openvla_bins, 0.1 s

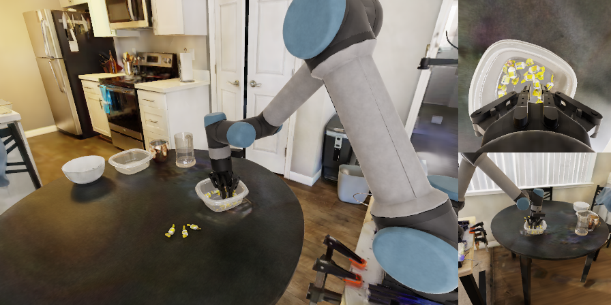R -10 156 921, 13 94 32, 79 9 -60, 22. Camera 551, -1 -91 -41

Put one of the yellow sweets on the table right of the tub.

128 128 128 133 125 135 64
